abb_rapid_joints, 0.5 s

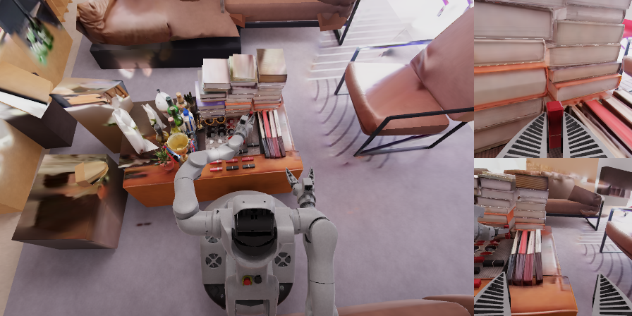R joints -127 3 9 -163 5 -17 5, 342 -277 203, 93 -4 -36, -3 -100 4, 119. L joints -17 14 117 -56 -99 -22 23, 793 -49 80, 88 -33 -34, -35 -94 2, 19. Camera -192 44 1383, 46 0 -89, -2 -100 -1
T_ROB_R: MoveAbsJ [-126.9,3.2,9.2,-163.3,4.6,-17.2,4.7], vmax, fine, tool0;
T_ROB_R: g_MoveTo 118.9;
T_ROB_L: MoveAbsJ [-17.0,13.6,117.2,-56.2,-98.6,-21.7,23.3], vmax, fine, tool0;
T_ROB_L: g_MoveTo 18.5;

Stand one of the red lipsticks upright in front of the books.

T_ROB_R: g_MoveTo 118.1;
T_ROB_L: MoveAbsJ [-14.4,10.4,116.4,-49.8,-98.8,-21.5,20.7], vmax, fine, tool0;
T_ROB_L: g_MoveTo 12.0;
